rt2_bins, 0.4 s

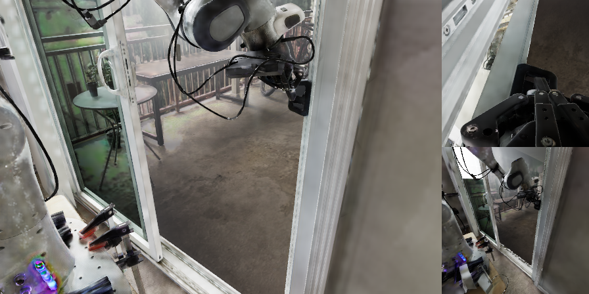R 617 -151 282, 53 -11 -84, -12 97 -20, 0. Camera 13 -566 508, 58 67 -46, 74 -67 -3

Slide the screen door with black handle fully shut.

0 138 129 123 128 128 128 254
